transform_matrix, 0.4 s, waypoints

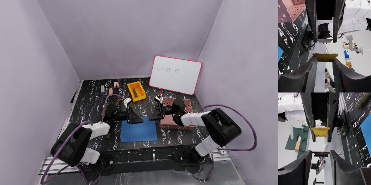R 207 -24 184, -7 100 -2, 29 0 -96, 33. L 194 34 183, 6 -100 -3, -28 -4 96, 25. Camera -124 68 826, 64 -4 -76, -5 -100 1
right matrix: 0.956 0.285 -0.068 0.207 0.069 0.005 0.998 -0.024 0.285 -0.958 -0.015 0.184; gripper: 0.033
left matrix: 0.959 -0.277 0.064 0.194 0.055 -0.042 -0.998 0.034 0.279 0.960 -0.025 0.183; gripper: 0.025

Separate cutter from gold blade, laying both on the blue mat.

right matrix: 0.958 0.281 -0.059 0.207 0.061 0.003 0.998 -0.034 0.281 -0.960 -0.014 0.185; gripper: 0.000
left matrix: 0.972 -0.235 0.022 0.184 0.011 -0.047 -0.999 0.040 0.236 0.971 -0.043 0.181; gripper: 0.000
